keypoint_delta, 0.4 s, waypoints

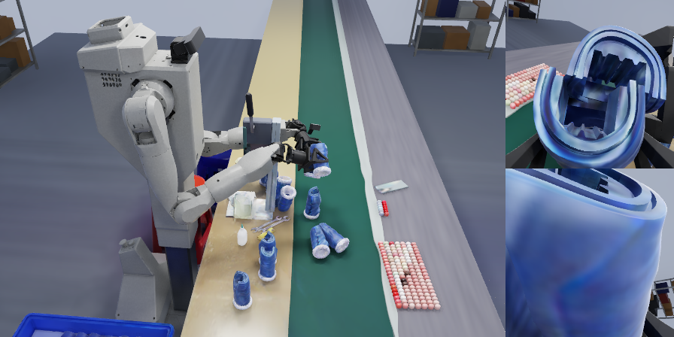R 293 1041 1559, 93 34 11, 35 -82 -46, 62. L 274 1052 1645, 35 12 -93, -86 -35 -37, 66. Camera 1381, 0 56 83, 100 0 0

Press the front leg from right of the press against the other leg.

R498500501513468484486534522 L501496501535515515465486485
